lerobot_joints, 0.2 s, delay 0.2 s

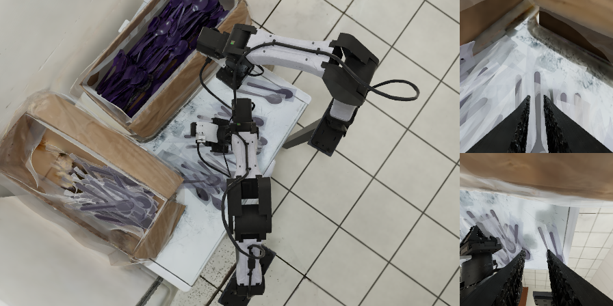R joints 7 103 74 -60 -4 14, 321 -214 127, 0 8 -100, -12 -99 -8, 35. L joints -58 137 86 -35 -47 -84, 332 -25 18, 64 35 -68, 47 -88 -1, 22. Camera 202 21 1138, 2 -4 -100, -87 -50 0
{"right_j1.pos": 7.5, "right_j2.pos": 103.0, "right_j3.pos": 74.1, "right_j4.pos": -60.2, "right_j5.pos": -4.4, "right_j6.pos": 13.8, "right_grip.pos": 38, "left_j1.pos": -57.9, "left_j2.pos": 136.8, "left_j3.pos": 85.7, "left_j4.pos": -35.0, "left_j5.pos": -47.1, "left_j6.pos": -84.2, "left_grip.pos": 23}

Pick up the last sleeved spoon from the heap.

{"right_j1.pos": 7.5, "right_j2.pos": 103.0, "right_j3.pos": 74.1, "right_j4.pos": -60.2, "right_j5.pos": -4.4, "right_j6.pos": 13.8, "right_grip.pos": 39, "left_j1.pos": -57.9, "left_j2.pos": 136.8, "left_j3.pos": 85.7, "left_j4.pos": -34.9, "left_j5.pos": -47.1, "left_j6.pos": -84.2, "left_grip.pos": 0}
